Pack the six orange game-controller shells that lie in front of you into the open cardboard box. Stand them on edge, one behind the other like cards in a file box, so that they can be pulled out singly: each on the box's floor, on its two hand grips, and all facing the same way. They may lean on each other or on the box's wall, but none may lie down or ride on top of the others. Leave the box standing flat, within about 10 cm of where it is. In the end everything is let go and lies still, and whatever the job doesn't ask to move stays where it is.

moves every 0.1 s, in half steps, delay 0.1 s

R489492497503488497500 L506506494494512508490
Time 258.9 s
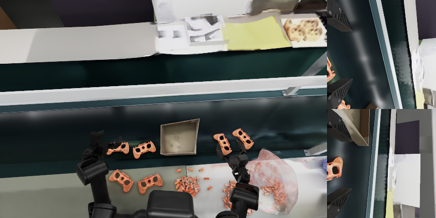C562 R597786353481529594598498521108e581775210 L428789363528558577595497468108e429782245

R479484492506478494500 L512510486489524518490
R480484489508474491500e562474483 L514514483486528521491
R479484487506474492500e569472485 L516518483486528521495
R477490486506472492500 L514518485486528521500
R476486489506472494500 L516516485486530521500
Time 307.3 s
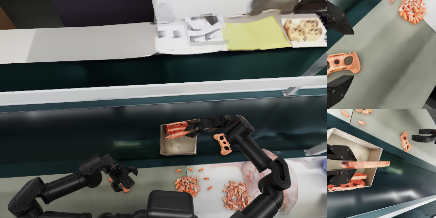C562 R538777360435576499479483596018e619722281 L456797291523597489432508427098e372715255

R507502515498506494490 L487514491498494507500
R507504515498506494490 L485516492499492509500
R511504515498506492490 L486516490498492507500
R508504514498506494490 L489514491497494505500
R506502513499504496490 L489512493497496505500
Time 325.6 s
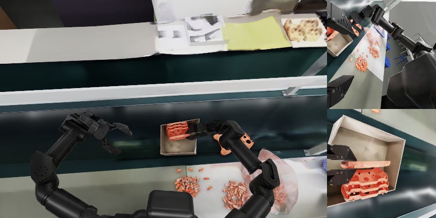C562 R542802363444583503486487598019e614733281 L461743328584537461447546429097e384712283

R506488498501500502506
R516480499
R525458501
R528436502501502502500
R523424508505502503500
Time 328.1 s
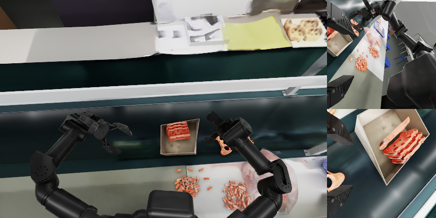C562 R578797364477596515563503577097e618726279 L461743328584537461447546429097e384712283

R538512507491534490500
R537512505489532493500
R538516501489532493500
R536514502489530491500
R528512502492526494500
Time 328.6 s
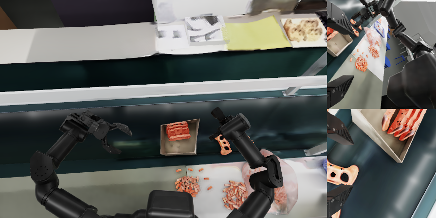C562 R588801365489599511583503556097e613726285 L461743328584537461447546429097e384712283

R529502506494522494500
R518500503496512495500
R513502502497508497500
R515504500495510497500
R517504501494512495500
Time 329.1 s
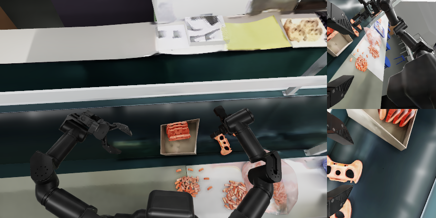C562 R593802365494599508590502544097e610721290 L461743328584537461447546429097e384712283

R513504502497512497500
R515504502497512497500
R515504500497510497500
R508500500497506497500
R502500499
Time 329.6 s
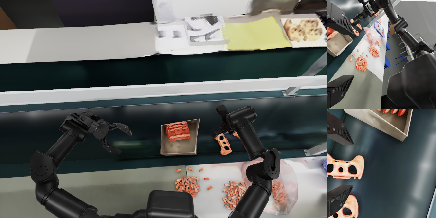C562 R596803366497600506593501536097e607719292 L461743328584537461447546429097e384712283

hold
hold
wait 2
R500522500
R501542502502498499500
R501536498
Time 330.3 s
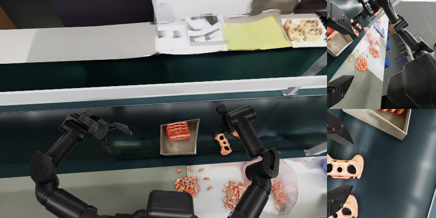C562 R596806367497600507593500536097e606719293 L461743328584537461447546429097e384712283

R503534495
R502532499e499496502
R503536495e499494502
R512518498
R506514500
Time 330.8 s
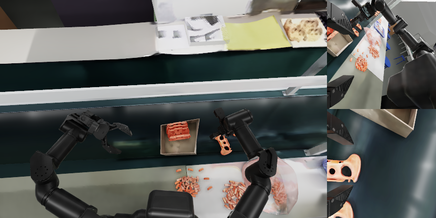C562 R596813366498600506593500537097e606721292 L461743328584537461447546429097e384712283

R500516500
R499520498
R501520498
R501518498e497494503
R501518498e497492505
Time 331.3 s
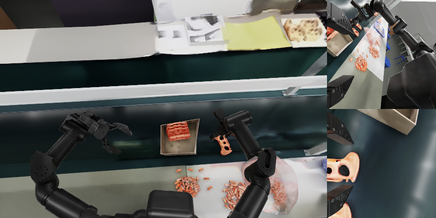C562 R595817366497600506593501537097e606721293 L461743328584537461447546429097e384712283

R508510500
R502504501
hold
hold
hold
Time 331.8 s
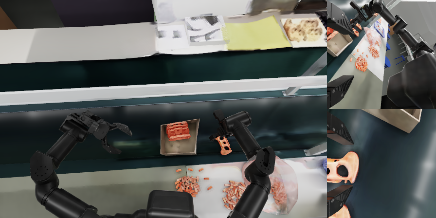C562 R596818366498600506593500537097e605721293 L461743328584537461447546429097e384712283

hold
R500502500500500500460
R500504500500500500460
R500502500500500500460
R500502500500500500476
R501502498498500501482
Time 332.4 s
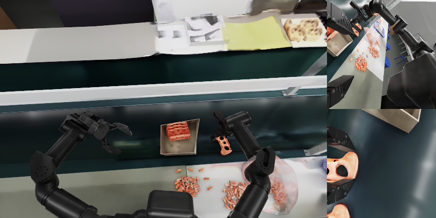C562 R596818367498600506593500537068e605720293 L461743328584537461447546429097e384712283

R501500498498500501482
R501486498500500500482
R501474498e508474500
R499436504e513456500
R508404506
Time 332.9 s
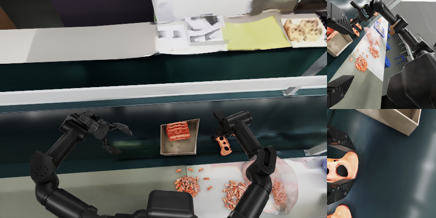C562 R596813365497600505593501536068e606718293 L461743328584537461447546429097e384712283

R503432510
R501472510
R501496502
hold
hold
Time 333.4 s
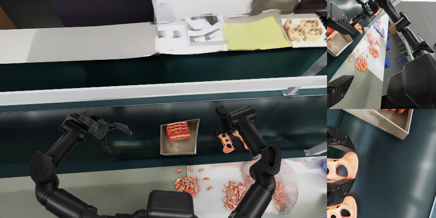C562 R596805366497600506593501537068e608713293 L461743328584537461447546429097e384712283

hold
hold
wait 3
R483490486506486506490 L504500499500500500460
R465480475510472514490 L508502498500500500460
R461476468513466515490 L509504495500500500460
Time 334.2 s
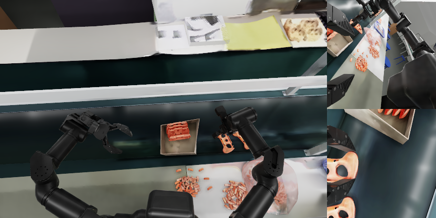C562 R593803364491599509589504545068e613712288 L462743328584537461447546429076e384712283

R461474468515466514490 L511504495500500500468
R460476466515466514490 L509504495499500498483
R460476466513468515490 L509506495499500498491
R458476467513468515490 L508506493
R461476468515466514490 L510506493
